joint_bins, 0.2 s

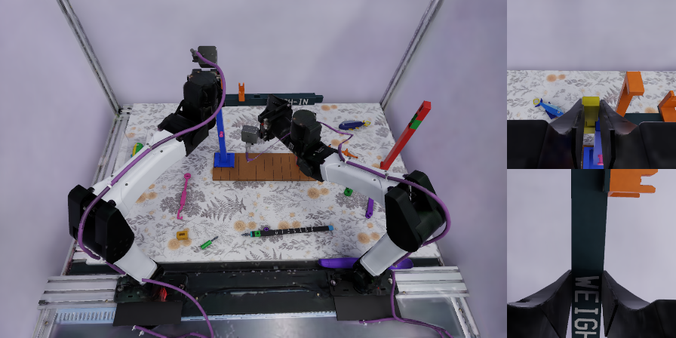R joints 36 92 63 27 1 -91, 438 -39 318, 82 57 -3, 1 3 100, 28. L joints -32 89 85 -5 -32 -5, 449 128 367, 99 0 -12, 0 -100 1, 15. Camera -199 42 899, 57 -4 -82, -3 -100 2

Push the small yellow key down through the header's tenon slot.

128 128 128 128 128 128 0 128 127 129 131 126 128 81
